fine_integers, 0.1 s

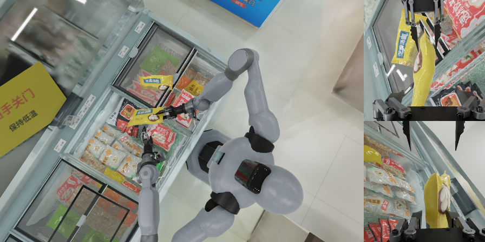R 510 -32 486, 68 69 -25, 60 -32 74, 40. L 504 84 546, 51 -55 -66, -56 37 -74, 89. Camera 320 21 1627, 4 -9 -99, -85 -52 2
51048,-3185,48646,16596,18016,18950,4031,50406,8373,54553,-11702,23970,-11472,8904

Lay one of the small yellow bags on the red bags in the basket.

50728,-2717,48108,17197,17628,19251,0,50414,8363,54551,-11712,23981,-11458,8935
